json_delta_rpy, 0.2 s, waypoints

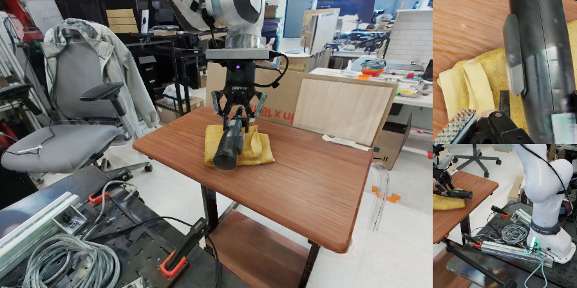R 581 -27 69, -44 -20 -88, -41 91 0, 53. Camera 196 -318 332, 61 58 -54, 65 -75 -7

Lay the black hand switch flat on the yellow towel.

{"arm": {"position": {"x": 2.3, "y": 6.5, "z": 0.0}, "rotation": {"roll": -0.4, "pitch": 1.4, "yaw": 1.5}, "grip": 0.14}}
